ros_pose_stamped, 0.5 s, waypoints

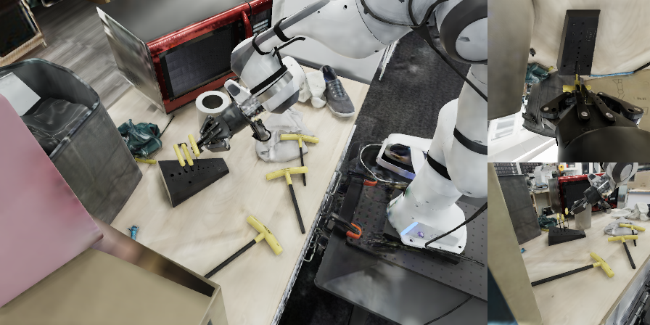R 617 173 122, 55 63 -55, -75 67 2, 6. Camera 246 659 824, 26 -56 -79, -90 -43 0
pose: {position: {x: 0.6174, y: 0.1727, z: 0.1219}, orientation: {x: -0.357, y: 0.805, z: 0.200, w: 0.429}}
gripper: {position: 0.0060}

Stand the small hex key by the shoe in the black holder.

pose: {position: {x: 0.6187, y: 0.1705, z: 0.1225}, orientation: {x: -0.356, y: 0.807, z: 0.196, w: 0.429}}
gripper: {position: 0.0003}
